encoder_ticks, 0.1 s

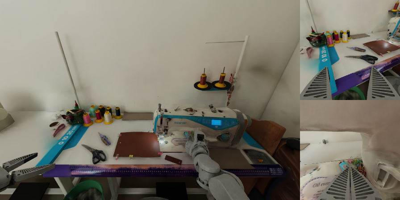R joints -86 -16 -13 -120 24 -29 -33, 451 -238 27, 91 -16 -38, -18 -98 -1, 0. L joints 123 33 -55 -110 -35 17 -56, 230 489 109, 80 -37 -47, -42 -91 0, 119. Base. Camera -123 24 582, 89 0 -45, 0 -100 0
1066,1871,1903,681,2319,1716,1668,0,3446,2427,1418,799,1649,2241,1416,119,0,0,2048

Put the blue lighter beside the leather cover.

1061,1875,1893,675,2314,1717,1660,0,3446,2427,1418,799,1649,2241,1416,119,0,0,2048
